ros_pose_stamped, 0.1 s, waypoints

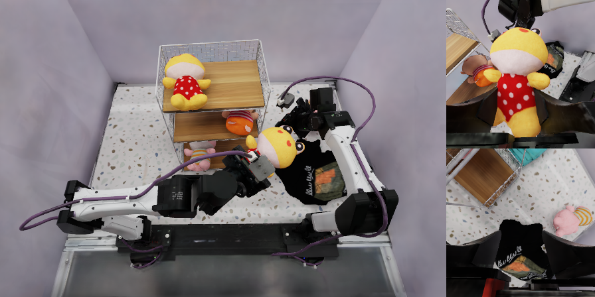R 334 -235 215, 51 40 -76, 73 -66 14, 88. L 128 -73 377, 67 -71 -22, -74 -61 -29, 65. Camera -150 6 980, 47 0 -88, -1 -100 -1
right_pose: {position: {x: 0.3343, y: -0.2351, z: 0.2153}, orientation: {x: -0.848, y: -0.403, z: -0.337, w: 0.077}}
right_gripper: {position: 0.0879}
left_pose: {position: {x: 0.1281, y: -0.0729, z: 0.3768}, orientation: {x: 0.663, y: -0.412, z: 0.605, w: 0.156}}
left_gripper: {position: 0.0651}

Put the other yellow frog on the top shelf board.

right_pose: {position: {x: 0.3335, y: -0.2351, z: 0.2149}, orientation: {x: -0.849, y: -0.402, z: -0.335, w: 0.076}}
right_gripper: {position: 0.0886}
left_pose: {position: {x: 0.1430, y: -0.0647, z: 0.4409}, orientation: {x: 0.653, y: -0.359, z: 0.645, w: 0.170}}
left_gripper: {position: 0.0251}
